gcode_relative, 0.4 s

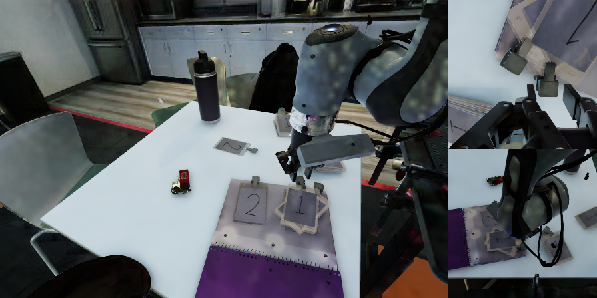R 419 101 52, 1 -9 -100, 84 54 -4, 35. Camera 403 541 467, 37 -70 -61, -91 -42 -7

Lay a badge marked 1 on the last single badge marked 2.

G91 G1 X0.2 Y-0.2 Z-0.4 A0.0 B0.0 C0.0 S36.1
